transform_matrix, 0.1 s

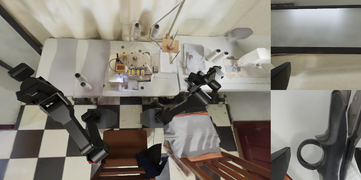R 258 -497 14, 6 8 -99, 81 -58 0, 64. L 187 443 351, 54 83 -11, 21 -1 98, 71. Camera -3 -11 812, 26 -5 -96, 0 -100 5
right matrix: 0.581 0.812 0.059 0.258 0.808 -0.584 0.082 -0.497 0.101 0.000 -0.995 0.014; gripper: 0.064
left matrix: -0.813 0.209 0.543 0.187 0.553 -0.009 0.833 0.443 0.179 0.978 -0.108 0.351; gripper: 0.071

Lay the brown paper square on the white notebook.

right matrix: 0.583 0.810 0.059 0.257 0.806 -0.586 0.084 -0.496 0.102 -0.002 -0.995 0.017; gripper: 0.063
left matrix: -0.813 0.209 0.543 0.187 0.553 -0.009 0.833 0.443 0.179 0.978 -0.109 0.351
